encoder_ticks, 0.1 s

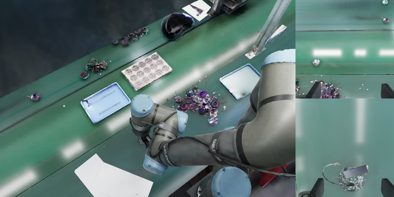R joints -53 -92 -142 -35 91 126, 360 -216 28, 0 0 -100, -100 0 0, 85. L joints -46 -54 -109 -85 71 41, 380 376 443, 50 0 -87, -2 -100 -1, 88. Camera 35 -21 1023, 41 -29 -86, -57 -82 0
1441,1005,437,1645,3082,3484,85,1522,1431,809,1081,2856,2512,88

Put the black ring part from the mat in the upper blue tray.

1439,988,431,1666,3082,3482,85,1522,1431,809,1081,2856,2512,88
